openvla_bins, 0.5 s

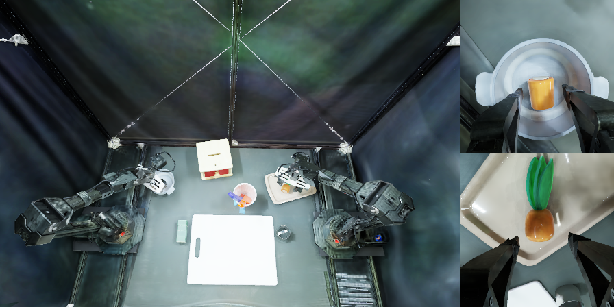R 262 154 1128, 1 44 90, 90 39 -20, 52. L -320 125 1129, 22 13 97, 79 55 -26, 46. Camera 1134, 2 -44 -90

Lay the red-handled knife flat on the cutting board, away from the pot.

86 116 61 117 126 129 198 179 117 83 108 134 153 190
